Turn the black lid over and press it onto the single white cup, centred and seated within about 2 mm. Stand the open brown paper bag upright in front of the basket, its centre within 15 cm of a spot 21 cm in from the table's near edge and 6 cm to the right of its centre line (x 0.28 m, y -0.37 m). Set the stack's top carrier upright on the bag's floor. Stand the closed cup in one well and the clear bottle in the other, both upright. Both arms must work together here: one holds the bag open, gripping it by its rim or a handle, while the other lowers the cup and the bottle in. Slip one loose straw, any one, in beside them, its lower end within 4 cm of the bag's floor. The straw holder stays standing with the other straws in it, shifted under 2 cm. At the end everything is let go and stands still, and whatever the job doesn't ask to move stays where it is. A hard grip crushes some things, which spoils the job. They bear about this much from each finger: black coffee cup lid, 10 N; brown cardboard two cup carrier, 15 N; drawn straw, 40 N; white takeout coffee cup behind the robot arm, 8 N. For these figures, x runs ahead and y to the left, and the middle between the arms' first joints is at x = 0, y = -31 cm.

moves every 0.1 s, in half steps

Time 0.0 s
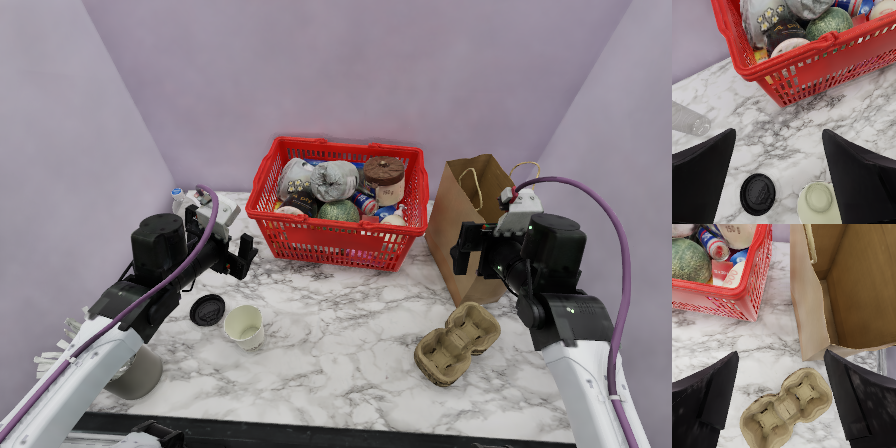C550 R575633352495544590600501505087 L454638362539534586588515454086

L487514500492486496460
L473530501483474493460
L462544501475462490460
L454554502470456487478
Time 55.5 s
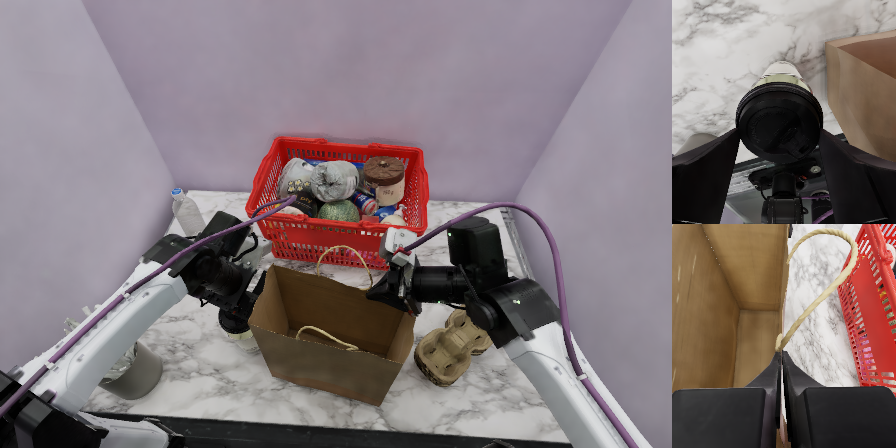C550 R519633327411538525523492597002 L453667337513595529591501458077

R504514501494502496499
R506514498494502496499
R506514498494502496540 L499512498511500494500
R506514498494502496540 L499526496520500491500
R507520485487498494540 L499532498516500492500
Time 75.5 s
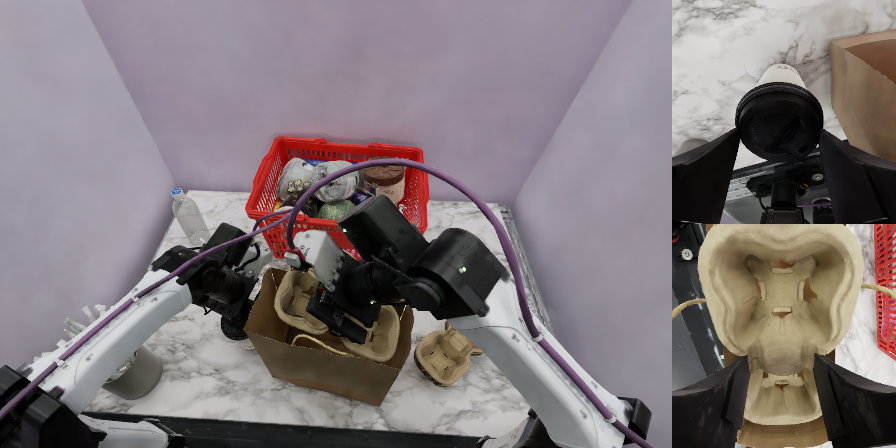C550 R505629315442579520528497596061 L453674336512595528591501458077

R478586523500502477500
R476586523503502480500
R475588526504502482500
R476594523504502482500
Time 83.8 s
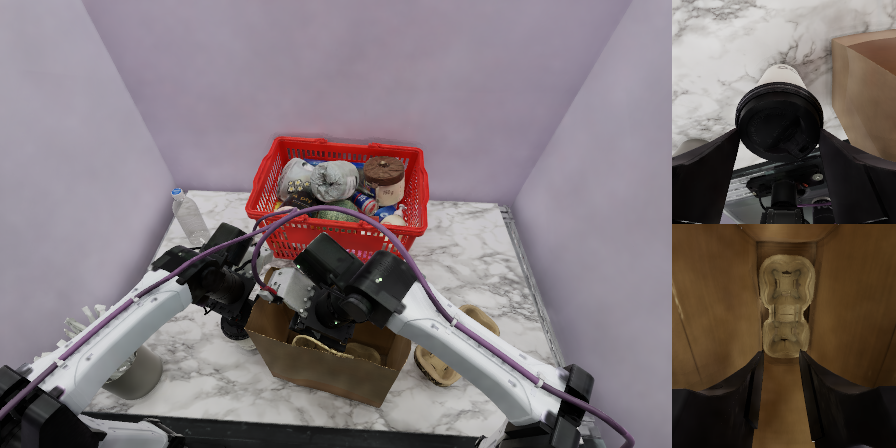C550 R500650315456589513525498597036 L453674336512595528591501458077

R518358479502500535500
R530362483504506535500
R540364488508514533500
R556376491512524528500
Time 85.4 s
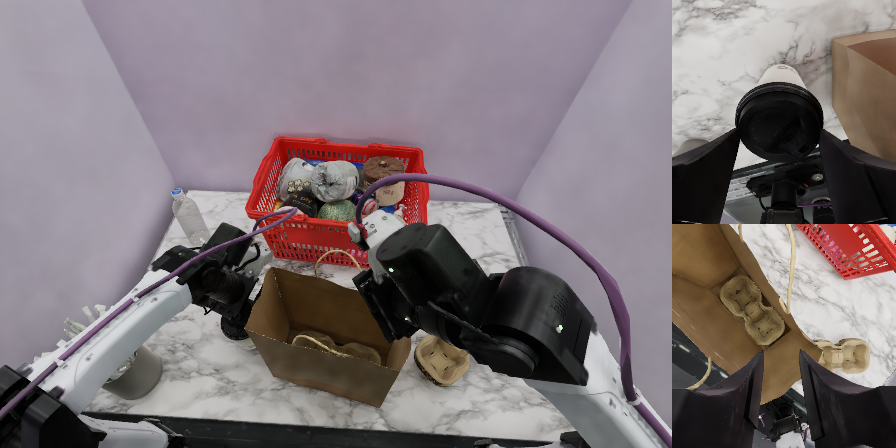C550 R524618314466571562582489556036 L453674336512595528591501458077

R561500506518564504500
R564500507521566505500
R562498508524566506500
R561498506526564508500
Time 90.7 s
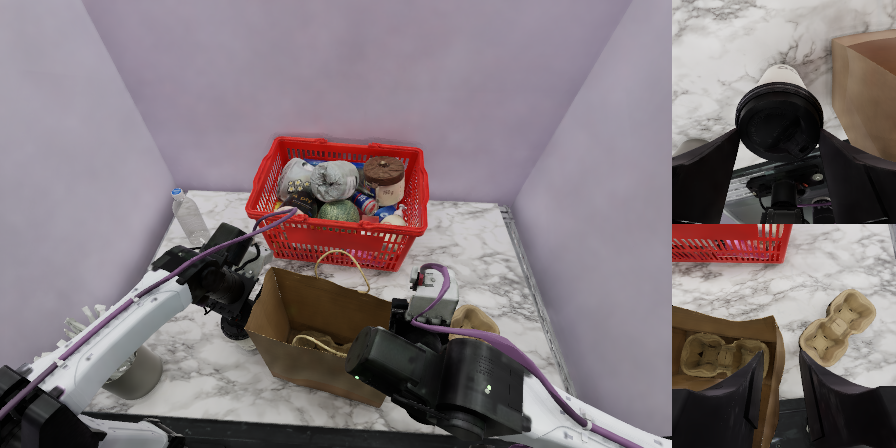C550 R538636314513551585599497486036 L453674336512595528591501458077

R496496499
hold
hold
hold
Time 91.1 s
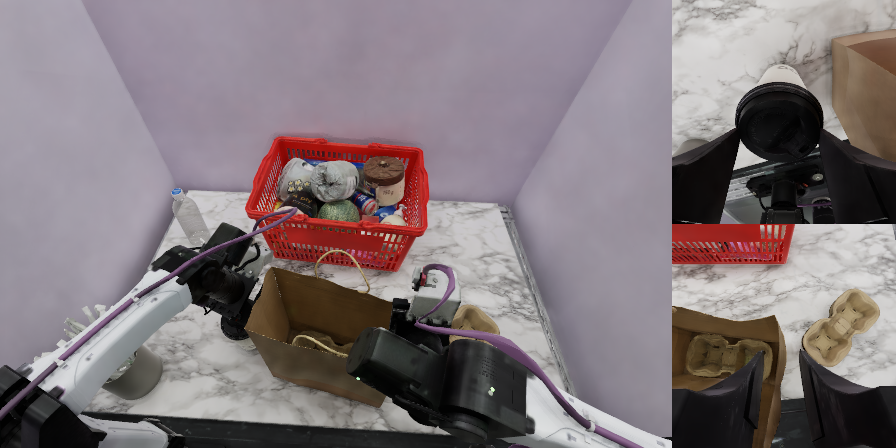C550 R538636314513551585599499486036 L453674336512595528591501458077

hold
R500500500499500498464
R501500502499500498464
R500500500499500498478
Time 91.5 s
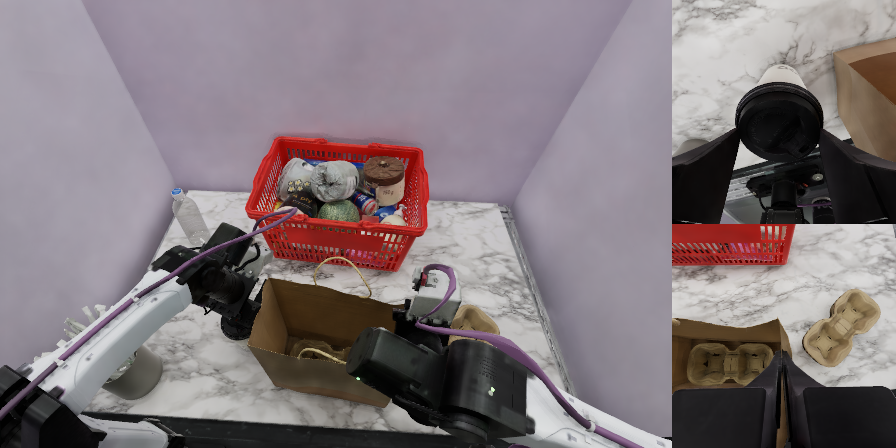C550 R538636314513550585599499486002 L453674336512595528591501458077

hold
hold
hold
hold
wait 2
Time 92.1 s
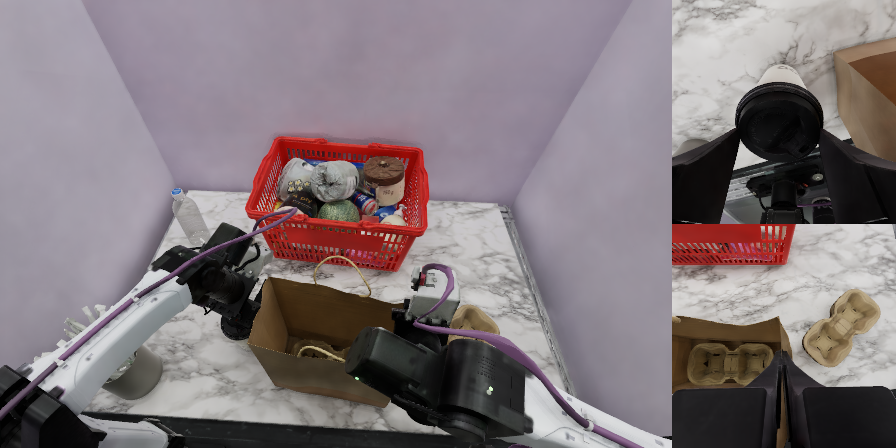C550 R537636314513550585599499486002 L453674336512595528591501458077

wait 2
R508502497499500496499 L476484492496504501500
R513504495495500493499 L452468485491510503500
R513504495495500493499 L454466484491510503500
R511490496498500494499 L451448494498504501500
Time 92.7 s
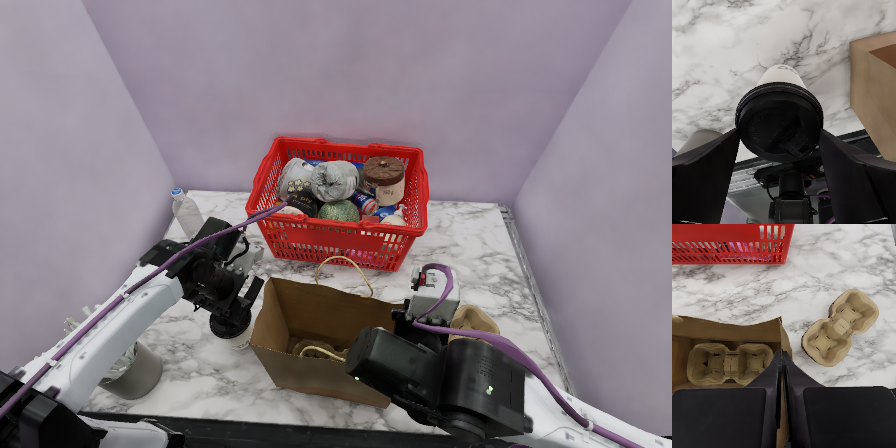C550 R538636314513551585599498486002 L446671336510596526591502459077

R508478497 L453440498503500497500
R504474499 L457442498
R494470502501498502499 L457426498514496497500
R487470505501494504499 L466416493521496499500
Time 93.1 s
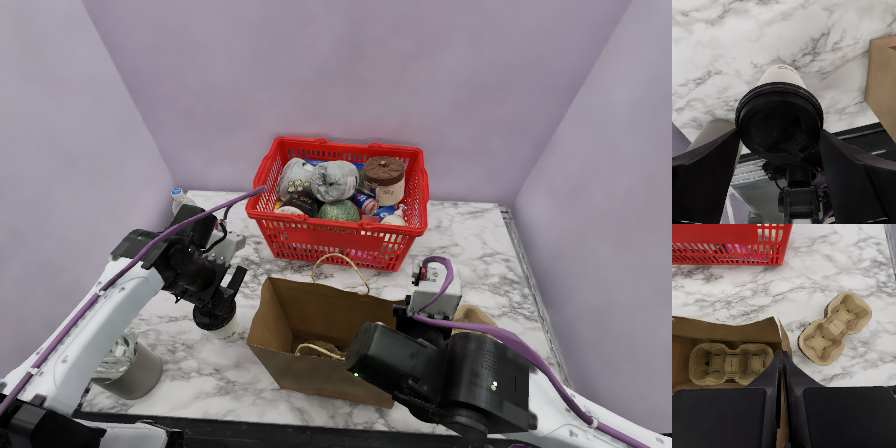C550 R538632314514551585599496486002 L439663337509595529593503462077

R479468505502492506499 L468406492528494501500
R482476504502492506499 L475424494523494500500
R477484508500488506499 L476422492527494505500
R471490513500484506499 L480422486529496509500
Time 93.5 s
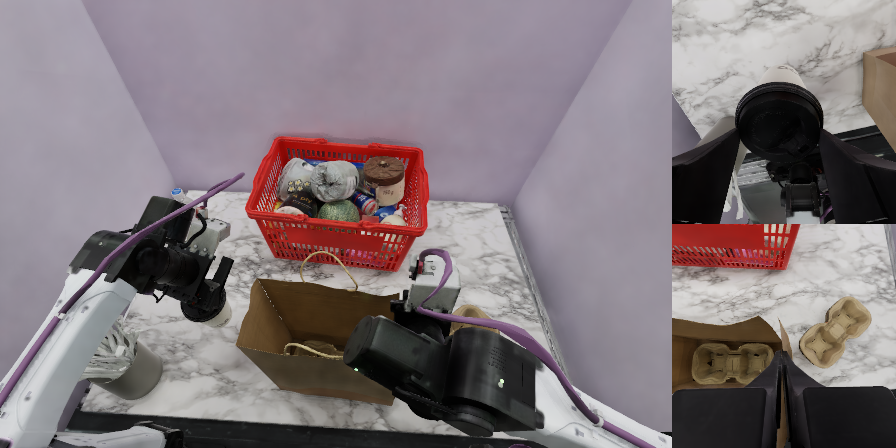C550 R536629315511551585599495490002 L437652337509591541594507466077

R466490517499482509499 L482420485532496512500
R463488526500476511499 L488406483539498514500
R462488537502472512499 L493400479542502517500
R466490535502472512499 L494416483535500515500
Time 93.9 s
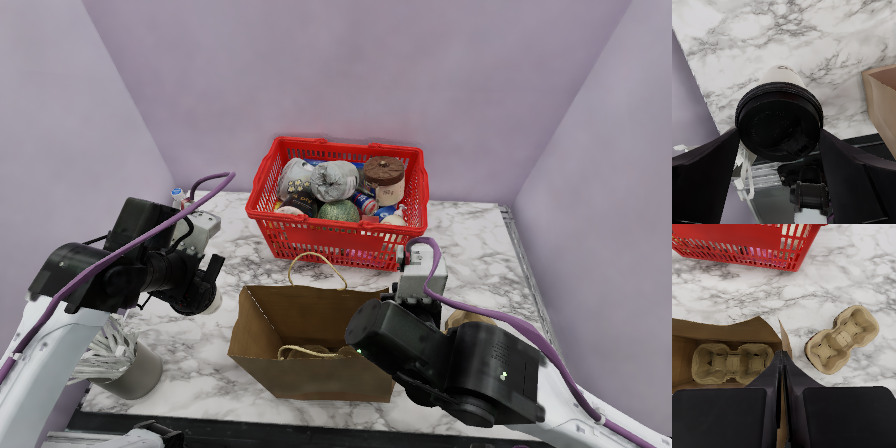C550 R533629318503552585600495499002 L436639334505582557592518466077

R466490542504466511499 L496416482536500519500
R467490550504462511499 L498414482537498521500
R470492547504466511499 L498426484532498518500
R469488549506464511499 L498418482536498519500
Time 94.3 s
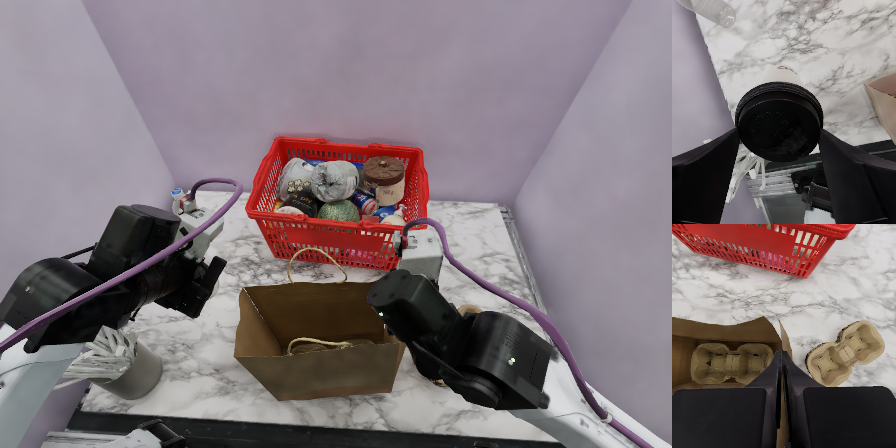C550 R532630325494554584599495510002 L439628331502572569588532465077

R466486553507460513499 L495414479539496520500
R468486547507464513499 L497424480536498517500
R473486550508462512499 L501418478538498516500
R469482551510460511499 L498416477538498516500
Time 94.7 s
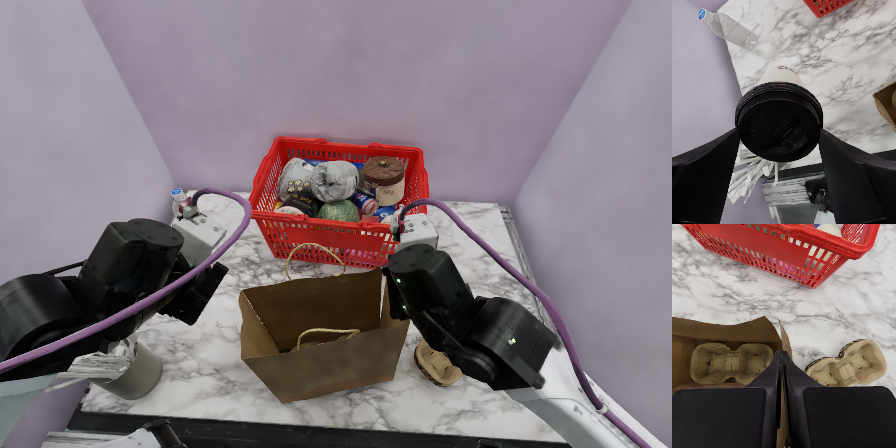C550 R532630331485555582598496521002 L442619328501562578583543465077

R471484549510462511499 L500420481535498515500
R474484552510464511499 L512422479534502511500
R472488552510462509499 L516428479532504512500
R475490554507462508499 L526430478531508510500
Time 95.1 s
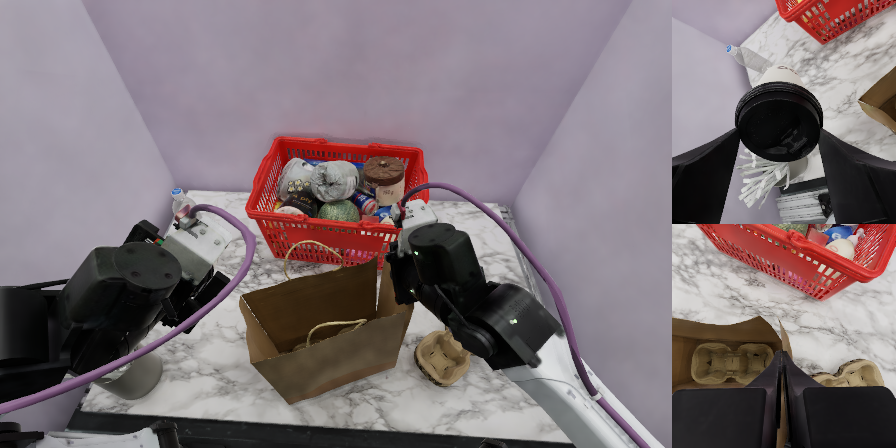C550 R532630337474555579594497533002 L447607323506549587578552465077

R476490551507464508499 L536434475525514504500
R477482549510464509499 L537440472520514497500
R479470543513466512499 L539446471514516493500
R483462548515468514499 L546454467509520488500
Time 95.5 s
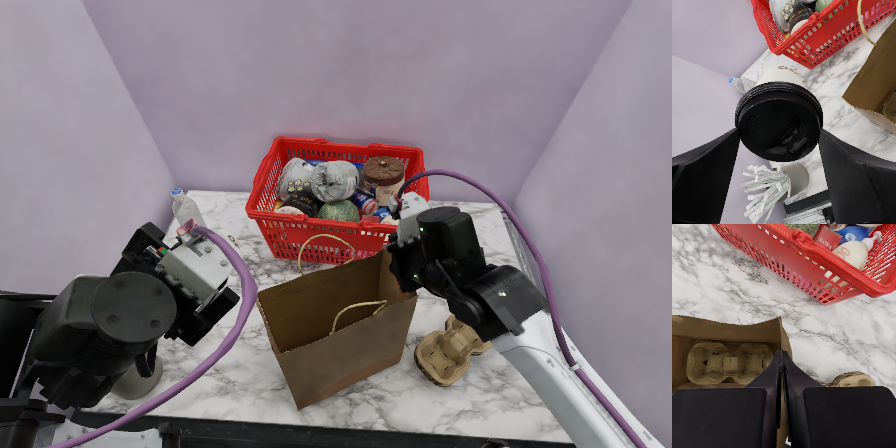C550 R533635344465559573590498544002 L457598317522540589572554457077

R488458555517468513499 L549458465505524483500
R487458547517472513499 L537466474502518487500
R493460553519474510499 L539472471496520482500
R497458556519476510499 L546476467488526477500
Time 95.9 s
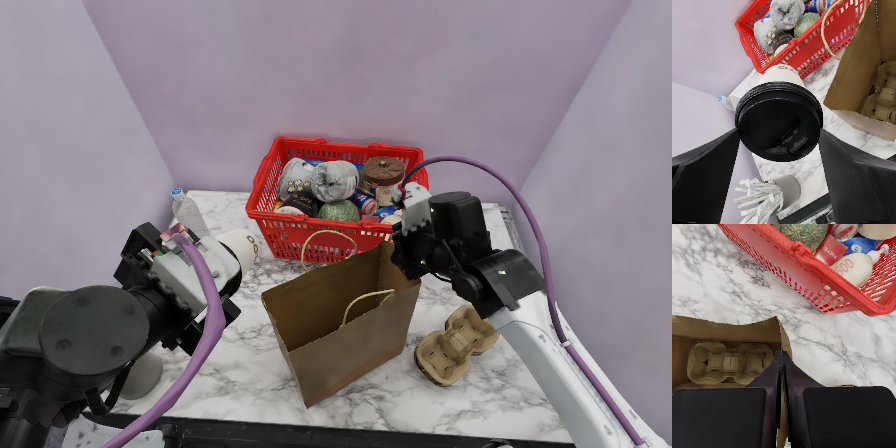C550 R534635350458559569585500552002 L464592312536537585571549449077

R502454561519478510499 L553482458480534473500
R504458560519480510499 L553486453474538469500
R501458551519482510499 L553488451469538466500
R498458543520486510499 L553490451466540465500
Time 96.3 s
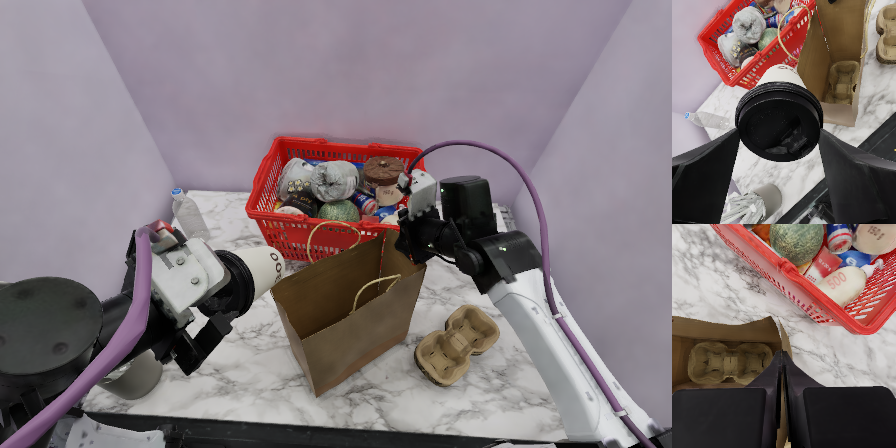C550 R537635357454559567583501556002 L469591306554542573565534432077

R494460532520488510499 L550486455465540461500
R492466524520490510499 L548482455464540460500
R492474518518492508499 L535478468470532458500
R493484515515492507499 L529478481475524460500
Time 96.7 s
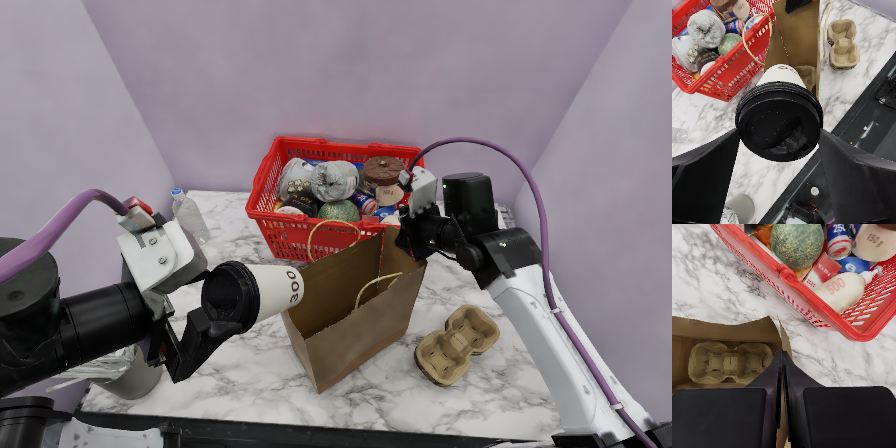C550 R537634358452558566582501557002 L472590303567543560560515422077

R495486515515494507499 L546492511481514471500
R494486513513494508499 L567498533486510479500
R494482513513494508499 L584510540490510489500
R493478511513494508499 L581514537494510494500
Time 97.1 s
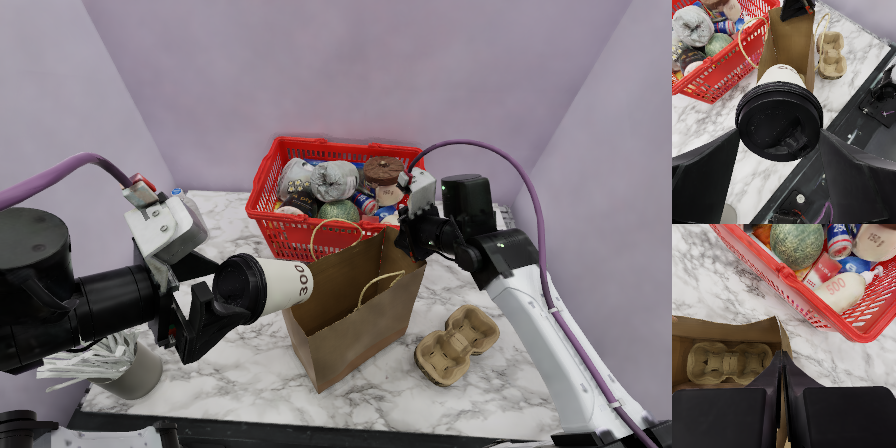C550 R537635359452558566582501558002 L475592308571543556561502421077

R493478511513494508499 L578518534497508497500
R493478511513494508499 L561512527499506496500
R495478510513494508499 L544506523501504496500
R494478508513496506499 L531498516502504493500
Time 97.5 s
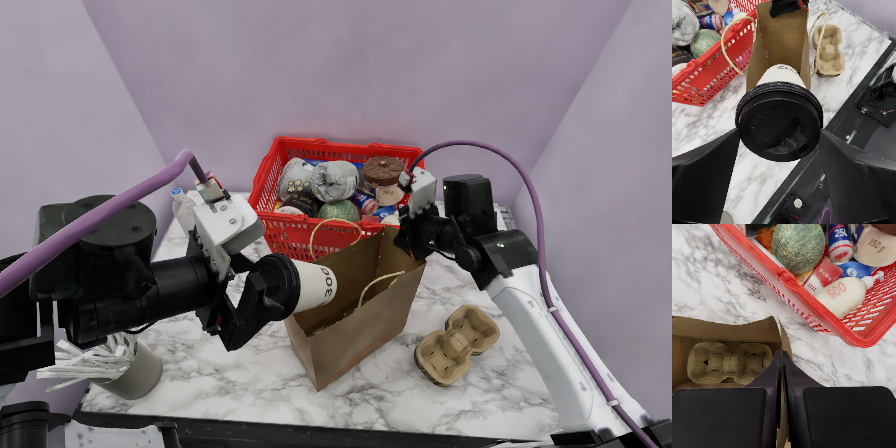C550 R537635360450555567581502559002 L483596311570547553560501420077

R495478504510498505499 L529502517
R498480501510500503499 L529510517501502497500
R499484498 L529510517499502498500
R501494497 L529506515
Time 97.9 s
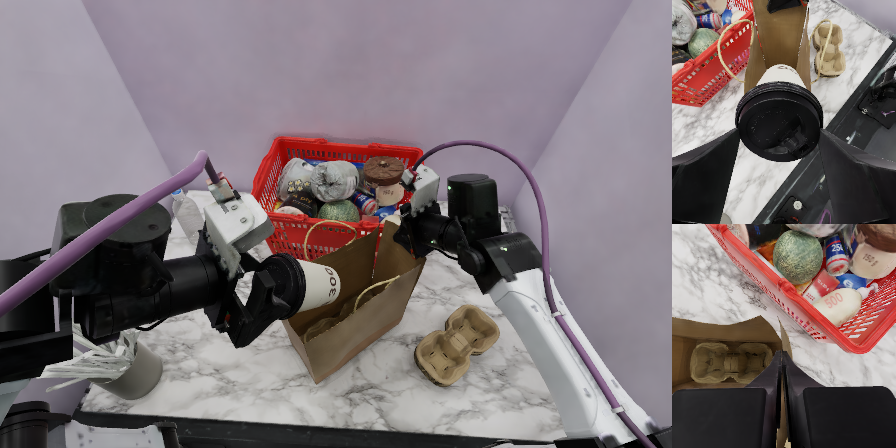C550 R536632360448551569580500560002 L485598313570548553560501420077

L529508517501502497500
R500508500 L527508516
R500508500 L524504513
R501508502 L521500512
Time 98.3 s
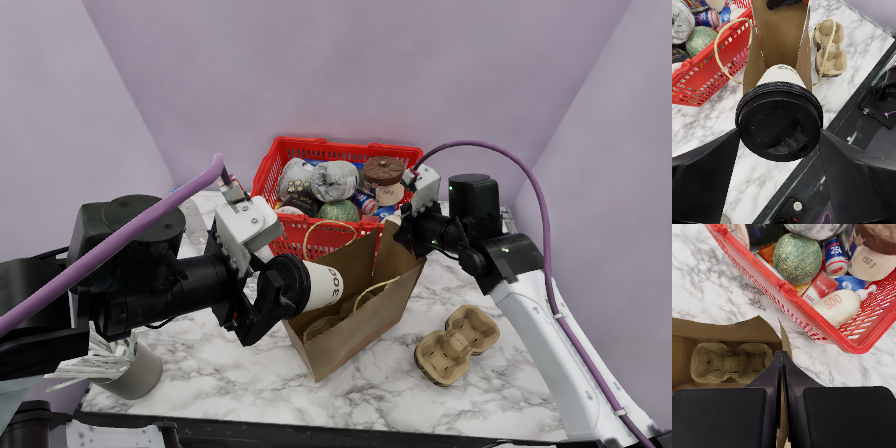C550 R536632360448550569580500560002 L486600313569549552560501420077

R503508501 L519496510
R503506501 L519496510
R503506501 L518496508
R503506501 L518496508
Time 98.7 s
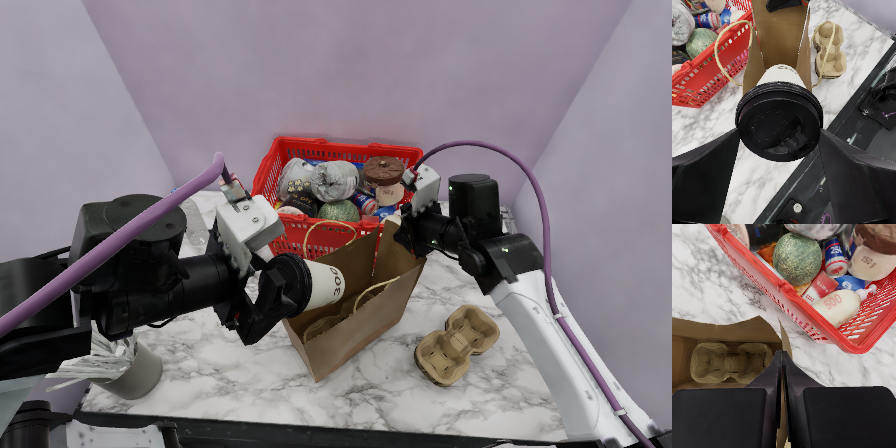C550 R536632360448550569580500560002 L487600314570548553560500420077

R503506501 L515498507
R500506500 L511500507
R500506500 L506500504
R500506500
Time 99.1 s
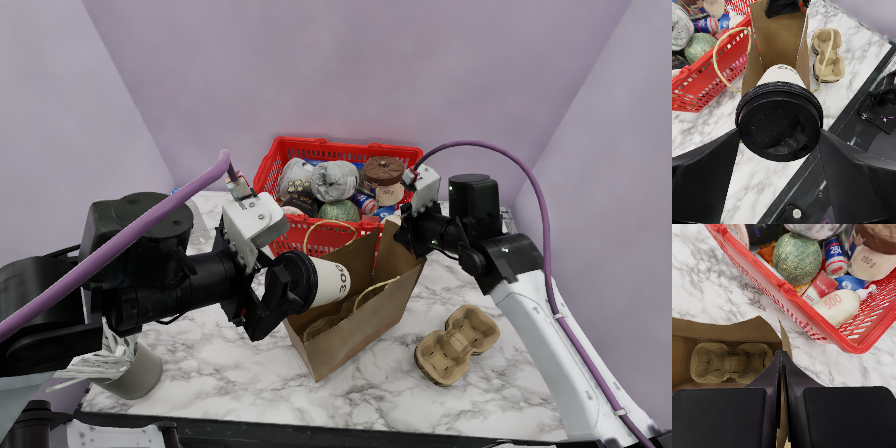C550 R536632360448550569580500560002 L488600315571547552559500420077

R503506501
R500504500
R500504500
R500504500
R500504500
R500504500
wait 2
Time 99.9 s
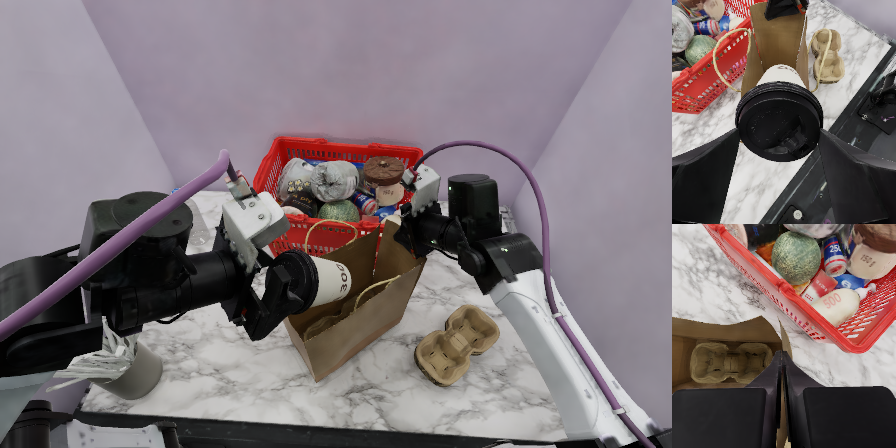C550 R536632360449551569580500560002 L488599315571547552559500419077

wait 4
R500498500503498501499 L510510509498500505500
R499494503505498502499 L522518520494502506500
R499500503 L530530530491502512500
R497504503 L533534533489500512500
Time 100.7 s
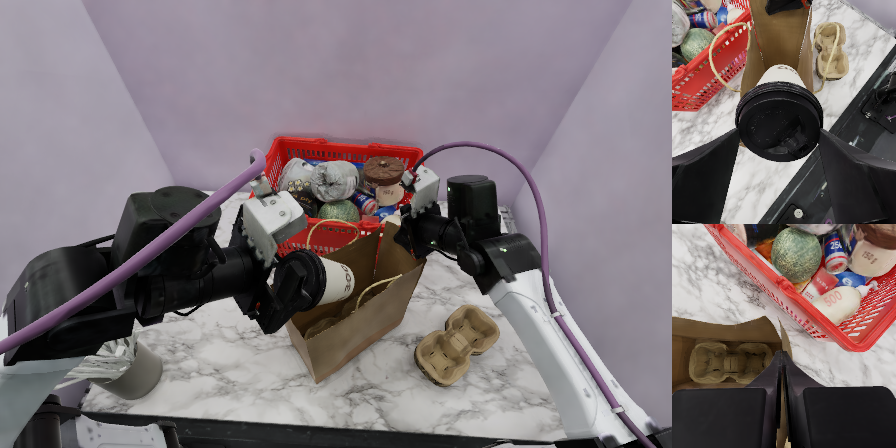C550 R536633360449552569580500559002 L491603318569551551559500420077

R493508498503496503499 L530536525490502514500
R490504495502494506499 L526534520490502514500
R497496499503494508499 L526540518488502515500
R503496503501494510499 L526548518487500517500
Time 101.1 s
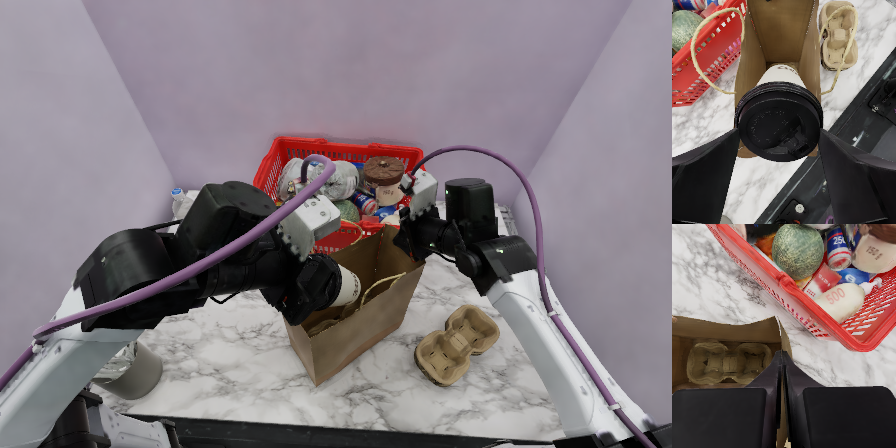C550 R537636360449552568580501560002 L497613323563562547559501419077

R512496511500498511499 L526556518486500520500
R518496515499500509499 L525560517485500522500
R511496513500498506499 L520560514485500522500
R504494511 L517560513485500522500
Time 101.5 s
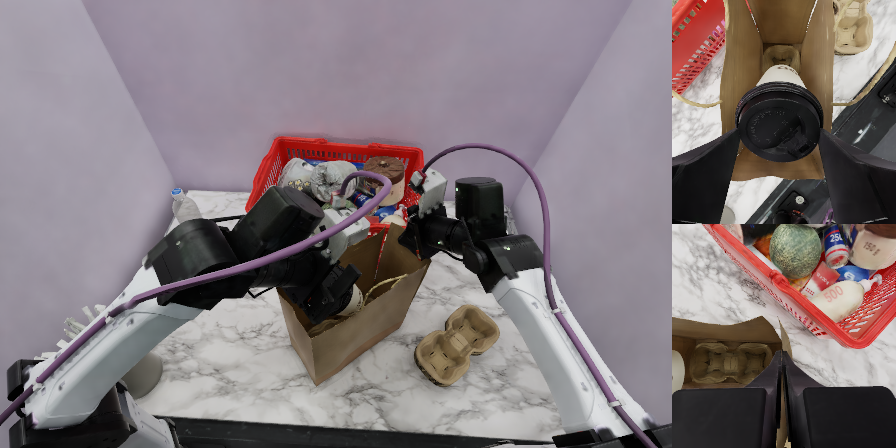C550 R539636361447552568581505559002 L502625326554574541559501419077

R499494509 L509564507485500522500
R499494509 L505566507485500524500
R496494508 L499570504483500525500
R496494508 L494580502479500531500
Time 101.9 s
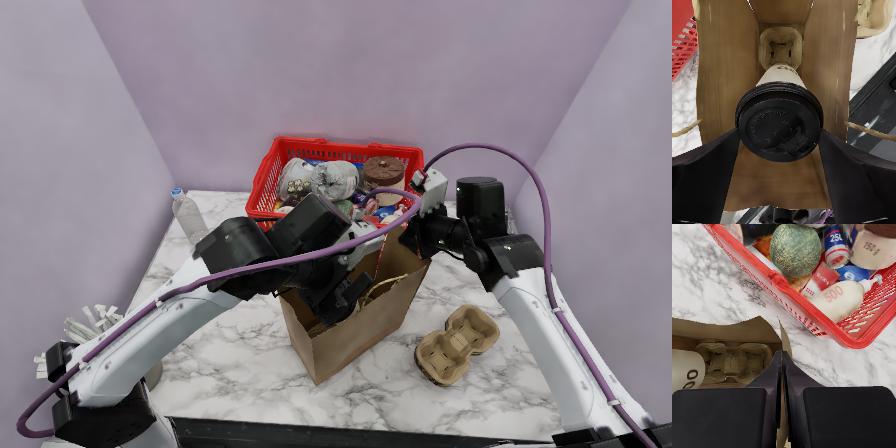C550 R539636361447551567581506559002 L504635328545582535559502419077

R496494508 L493586505478500533500
R498494505 L495588504476500534500
R499494503 L501580508479500531500
R499494503 L503564509482500526500
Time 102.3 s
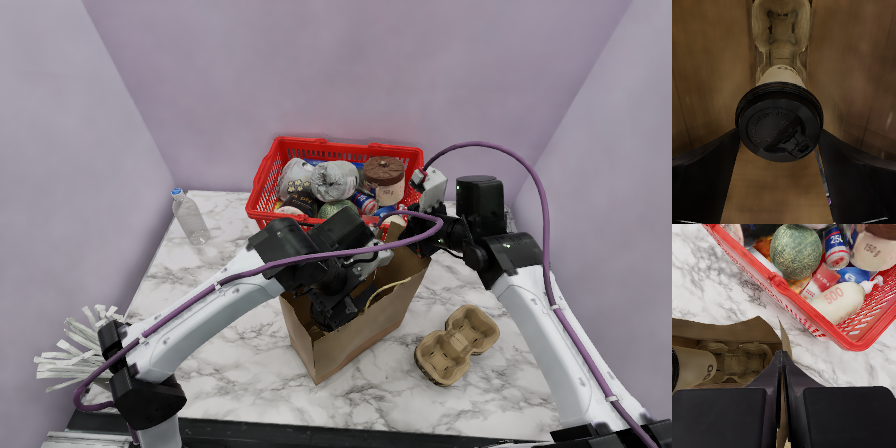C550 R539636362446551567580506559002 L505651330530592525559503419077

R499494503 L502534506488500515500
R499494503 L499524504491500510500
R500494500 L496518499493500509500
R500494500 L497522499493500509500
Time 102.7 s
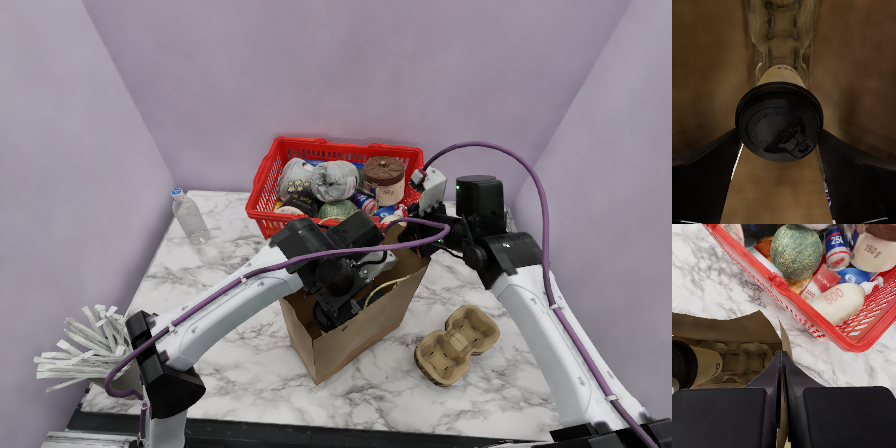C550 R539636362446551567580506560002 L506656331525594521559503419077

R500494500 L497522499493500509500
R500494500 L495520498493500509500
R500494500 L493514498494500506500
R500496500 L492514496494500506500
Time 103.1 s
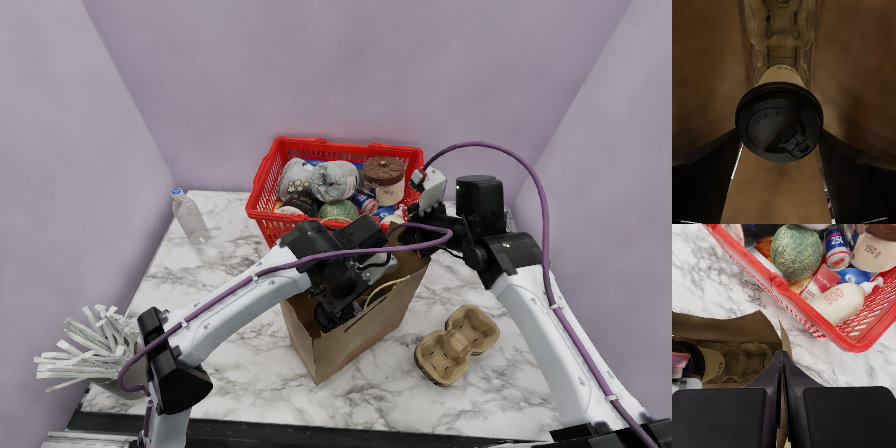C550 R539636362446551567580506560002 L507659332522595520559503419077

R500494500 L492518496494500508500
R500494500 L492522496493500509500
R500496500 L492526496491498510500
R500496500 L490524495493498509500
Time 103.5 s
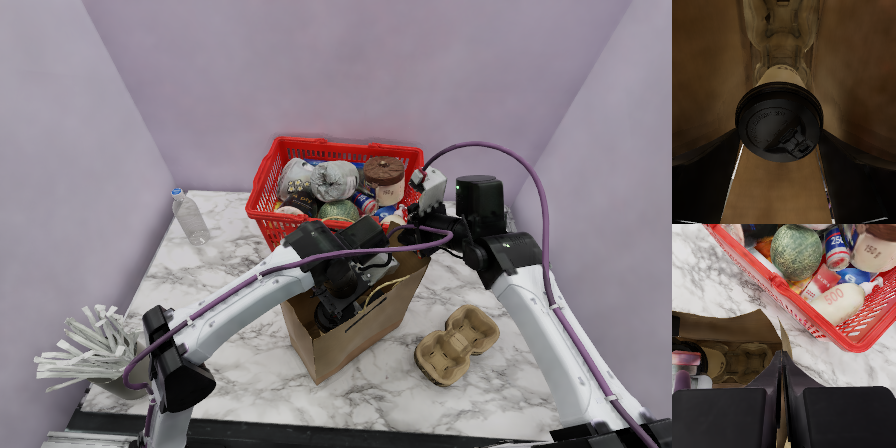C550 R539636362446551567580506560002 L507662332521596518559503419077

R500496500 L490516495494498508500
L489510493494500506500
L492506494496500506500
L492506494496500506500
L492506494496500506500
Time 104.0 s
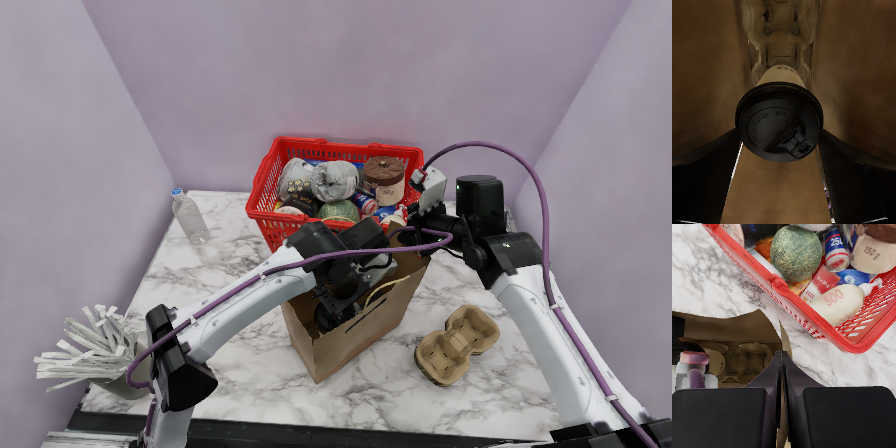C550 R539636362446551567580505560002 L507663332520596517559503419077

L492506494496500506500
L492502494
L494498496
L497496499
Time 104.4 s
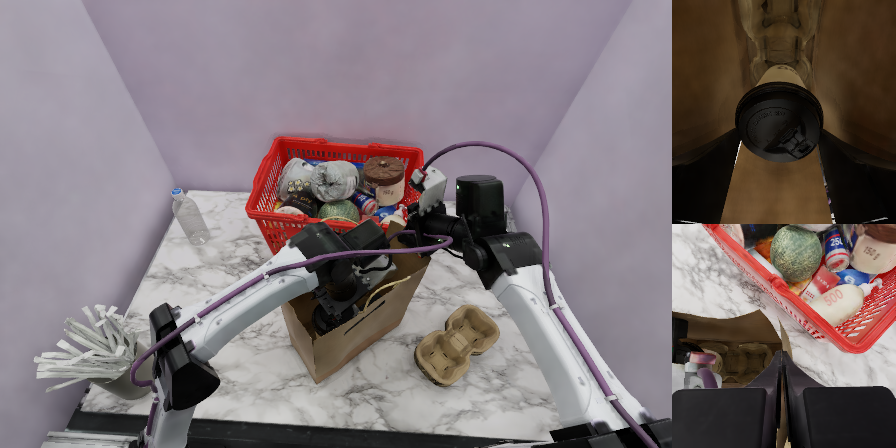C550 R539636362446551567580505560002 L505664331517597515558503419077

L500494500
L503494501
L503494503
L503494503
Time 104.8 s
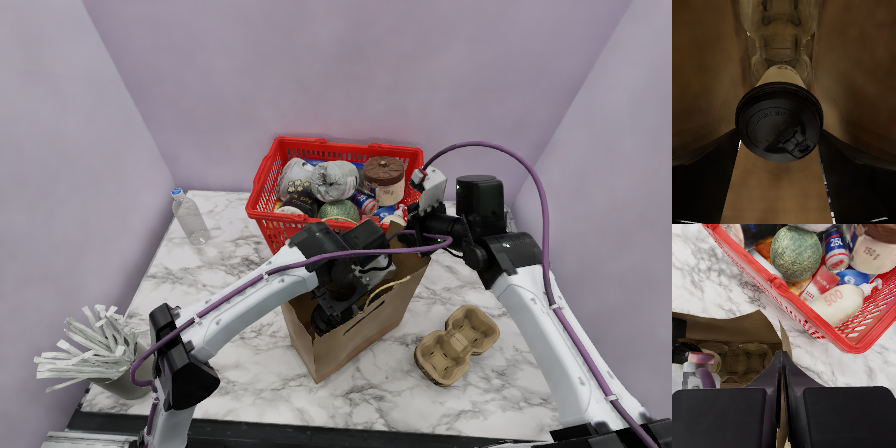C550 R539636362446551567580505560002 L505664331517597515558503419077

L503496503
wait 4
L501506502
L499512503498498501500
L497518503497498503500
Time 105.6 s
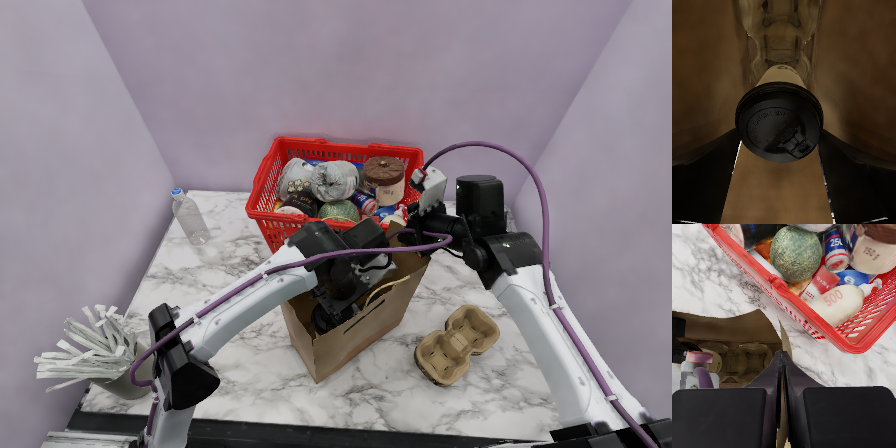C550 R539635362446551567580505560002 L505663332517597516559503419077

L496526501496498506500
L499534503494498508500
L501536502494498508500
L501534502494498508500
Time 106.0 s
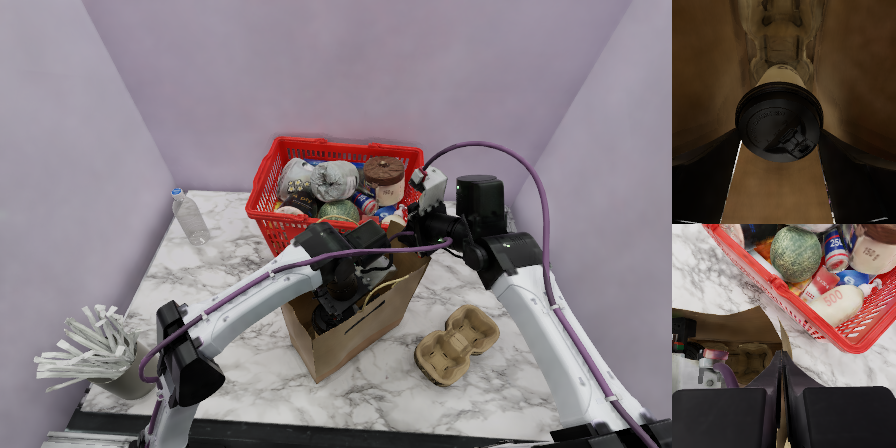C550 R539635362446550567580505560002 L505667332514598514559503419077

L501526502496498506500
L501522502
L501520502497498503500
L501522502
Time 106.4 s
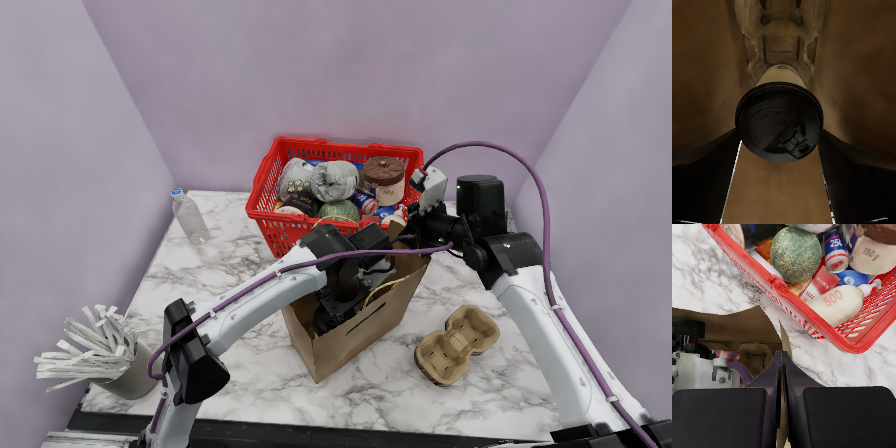C550 R539635362446550567580505560002 L506669332513598512559503419077

L501520502
L501518502
L500514500
L500514500
L500514500
L500514500
